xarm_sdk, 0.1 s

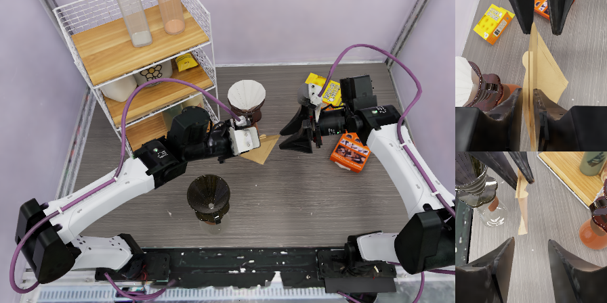R 253 -107 264, 7 95 -29, 99 -9 -6, 39. L 246 -20 270, 36 -86 -35, -88 -19 -43, 11. Camera -179 6 958, 50 3 -87, -1 -100 -4
right.set_servo_cartesian([252.7, -107.3, 264.2, -167.5, -72.5, 72.9])
right.set_gripper_position(387)
left.set_servo_cartesian([245.6, -19.6, 269.8, -129.5, -56.2, -122.8])
left.set_gripper_position(105)

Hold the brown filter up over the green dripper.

right.set_servo_cartesian([252.5, -104.6, 265.5, -166.7, -73.0, 72.2])
right.set_gripper_position(390)
left.set_servo_cartesian([245.6, -19.6, 268.5, -130.1, -56.2, -122.1])
left.set_gripper_position(66)
